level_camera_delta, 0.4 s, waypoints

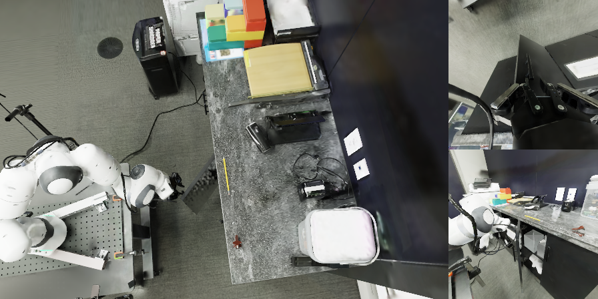R -223 1538 275, 40 92 -6, 17 -1 99, 32. Camera 1427, 0 95 30, 100 0 0

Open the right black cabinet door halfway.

R480400470499499502499
